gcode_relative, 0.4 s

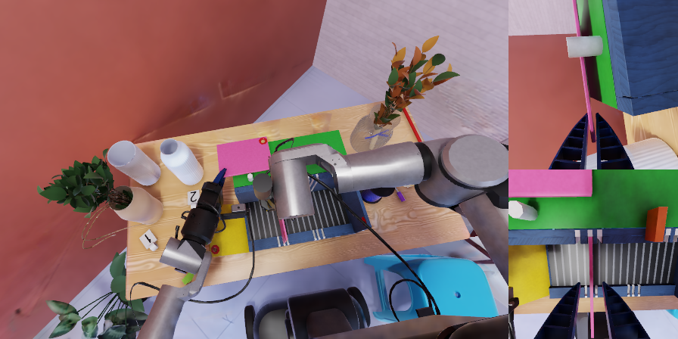R 361 66 187, 15 -1 -99, -3 -100 0, 29. L 497 222 171, 87 -43 -24, -22 11 -97, 9. Camera 199 138 895, 37 -2 -93, -19 -98 -5

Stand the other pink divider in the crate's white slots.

T1 G91 G1 X0.0 Y0.0 Z0.0 A0.0 B0.0 C0.0 S30.3
T2 G91 G1 X-0.3 Y-0.2 Z19.6 A-0.1 B-0.2 C0.0 S0.0
